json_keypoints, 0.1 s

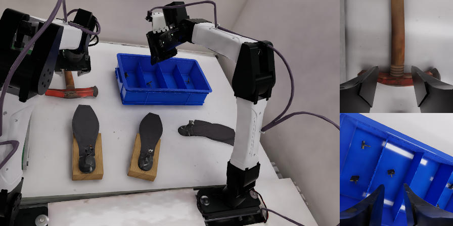R 504 -148 133, 59 16 -79, 42 -90 13, 30. L 467 146 79, 60 7 -80, 11 -99 -1, 52. Camera -267 192 715, 61 -39 -69, -25 -92 30
{"right": {"points": [433.2, -166.3, 228.5, 493.2, -125.1, 129.9, 514.1, -170.0, 136.5]}, "left": {"points": [395.1, 137.7, 174.8, 470.6, 110.7, 78.6, 462.8, 181.9, 79.2]}}

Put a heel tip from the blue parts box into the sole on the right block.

{"right": {"points": [446.2, -172.3, 207.9, 496.4, -128.5, 105.0, 520.0, -172.1, 110.1]}, "left": {"points": [395.1, 137.7, 174.8, 470.6, 110.5, 78.6, 462.8, 182.0, 79.2]}}
